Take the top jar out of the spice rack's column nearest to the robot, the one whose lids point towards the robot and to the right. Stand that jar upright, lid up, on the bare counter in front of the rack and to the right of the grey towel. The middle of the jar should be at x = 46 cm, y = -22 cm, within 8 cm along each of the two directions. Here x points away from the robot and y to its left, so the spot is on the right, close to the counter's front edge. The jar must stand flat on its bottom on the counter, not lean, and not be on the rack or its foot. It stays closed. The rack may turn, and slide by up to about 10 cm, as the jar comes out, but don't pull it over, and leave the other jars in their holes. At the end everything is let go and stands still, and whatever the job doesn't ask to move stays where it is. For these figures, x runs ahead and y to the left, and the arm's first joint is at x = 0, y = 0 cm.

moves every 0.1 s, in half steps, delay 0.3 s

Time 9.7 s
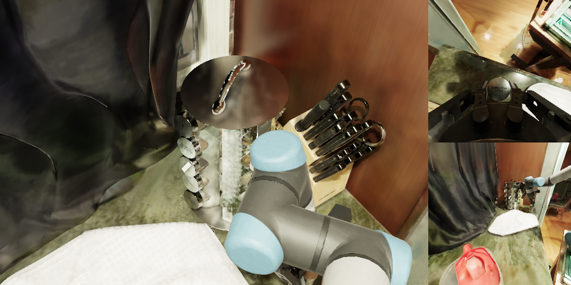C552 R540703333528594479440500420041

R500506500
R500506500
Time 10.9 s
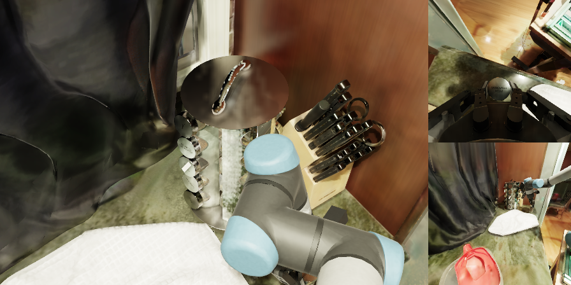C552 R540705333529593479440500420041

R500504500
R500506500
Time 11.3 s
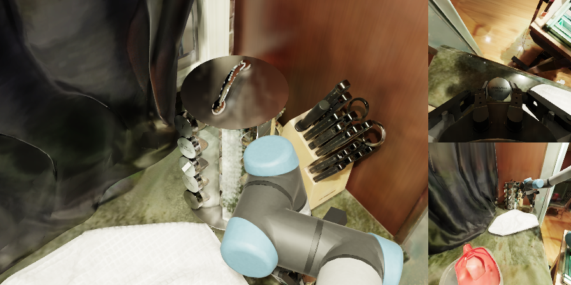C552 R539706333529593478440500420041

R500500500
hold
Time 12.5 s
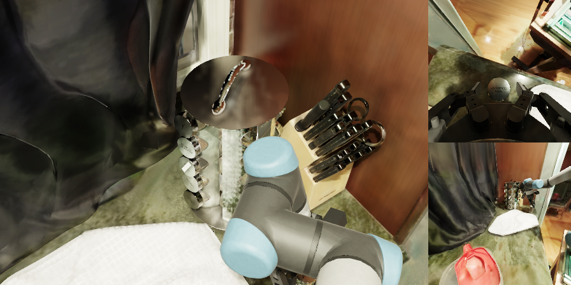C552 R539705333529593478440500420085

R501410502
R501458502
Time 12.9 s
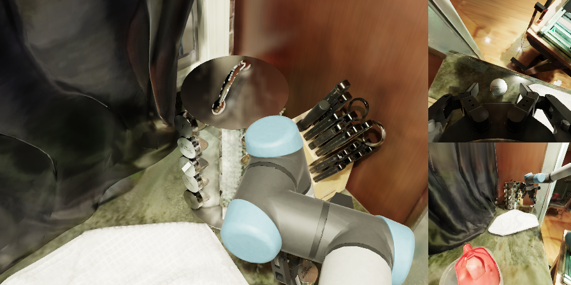C552 R539690333529593478440500420085

R500496500
R500496500
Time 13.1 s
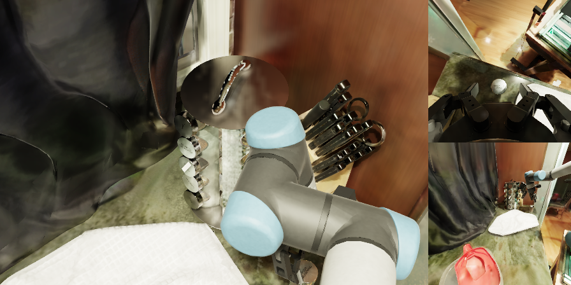C552 R539690333529593478440500420085

hold
hold
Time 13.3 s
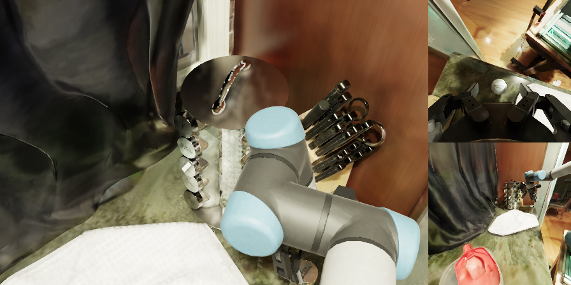C552 R539690333529593478440500420085

hold
hold
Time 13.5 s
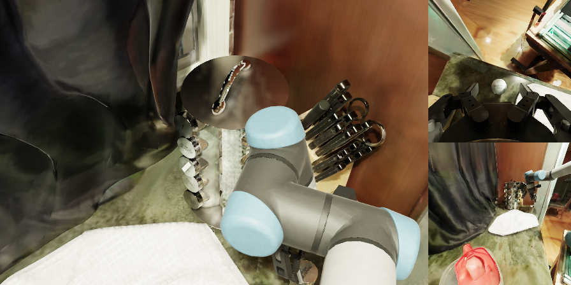C552 R539690333529593478440500420085

hold
hold
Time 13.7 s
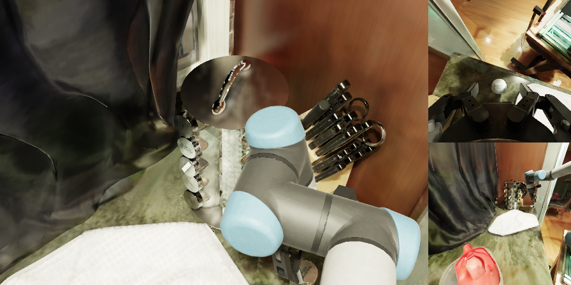C552 R539690333529593478440500420085

hold
hold
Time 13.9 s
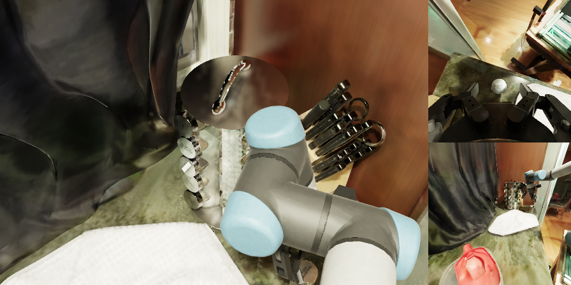C552 R539690333529593478440500420085

hold
hold
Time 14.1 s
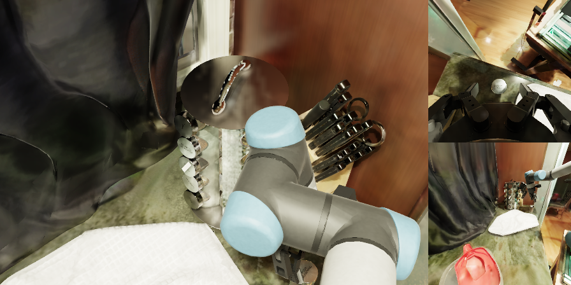C552 R539690333529593478440500420085

done
